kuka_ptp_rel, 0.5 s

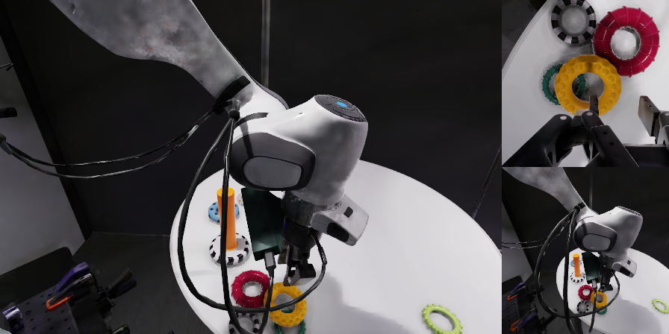R joints -19 24 -13 -119 19 134 -9, 486 -275 103, -2 17 -98, 58 80 13, 44. Camera 188 -487 535, 61 63 -48, 71 -70 -1

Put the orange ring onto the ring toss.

PTP_REL {A1 -0.30, A2 3.49, A3 0.97, A4 1.06, A5 1.43, A6 1.72, A7 -0.76}
GRIP(43.7)
